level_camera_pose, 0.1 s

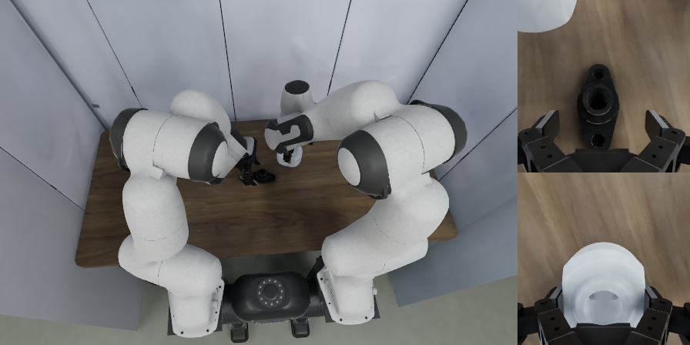R 99 990 631, 1 100 -2, -26 -2 -96, 67. L -26 1067 581, 50 86 -7, -10 -2 -99, 85. Camera 1110, -1 88 48, 100 2 0
R525747408501600498474498404067 L494767395550586493490498401085

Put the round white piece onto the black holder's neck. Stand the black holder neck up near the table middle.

R519746401500600500470500404027 L490768396564577493490500401085
